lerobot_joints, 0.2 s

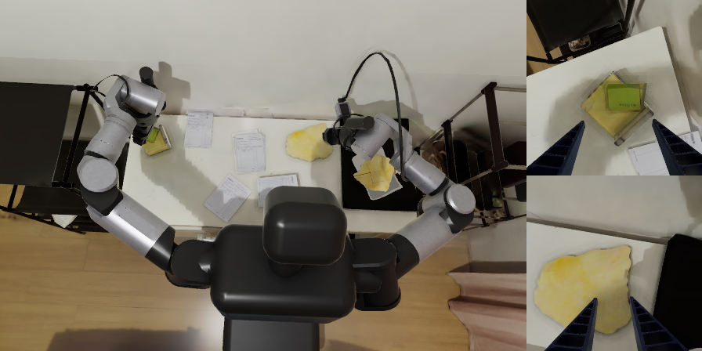R joints -58 -67 40 -111 -71 71 -48, 461 -176 68, 44 27 -85, 24 -95 -18, 38. L joints -95 82 -89 -76 95 81 0, 442 441 97, 8 24 -97, 95 -32 0, 80. Camera -40 56 1189, 30 0 -96, 3 -100 1
{"right_j1.pos": -57.7, "right_j2.pos": -66.9, "right_j3.pos": 40.1, "right_j4.pos": -110.8, "right_j5.pos": -71.2, "right_j6.pos": 70.9, "right_j7.pos": -47.6, "right_grip.pos": 36, "left_j1.pos": -94.8, "left_j2.pos": 82.0, "left_j3.pos": -89.2, "left_j4.pos": -76.4, "left_j5.pos": 95.2, "left_j6.pos": 81.1, "left_j7.pos": 0.2, "left_grip.pos": 77}

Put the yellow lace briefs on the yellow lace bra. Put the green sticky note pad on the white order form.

{"right_j1.pos": -56.6, "right_j2.pos": -66.6, "right_j3.pos": 40.9, "right_j4.pos": -110.6, "right_j5.pos": -69.1, "right_j6.pos": 69.8, "right_j7.pos": -46.4, "right_grip.pos": 37, "left_j1.pos": -93.5, "left_j2.pos": 80.3, "left_j3.pos": -89.5, "left_j4.pos": -73.2, "left_j5.pos": 95.2, "left_j6.pos": 79.6, "left_j7.pos": 1.8, "left_grip.pos": 78}
